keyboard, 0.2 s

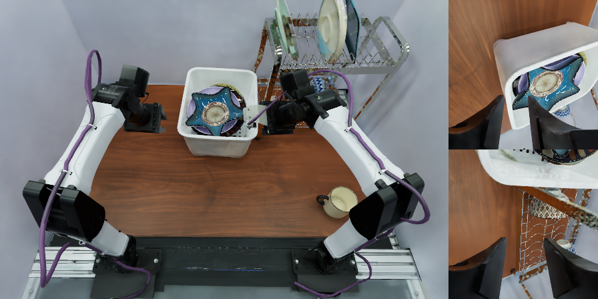R 178 633 498, -35 83 44, -10 -50 86, 46. L -182 632 480, 1 90 43, 5 -43 90, 30. Camera 875, 2 85 52, 100 -2 0

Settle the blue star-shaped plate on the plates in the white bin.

R> d29 f5 s7 k2 e7 j1 z3
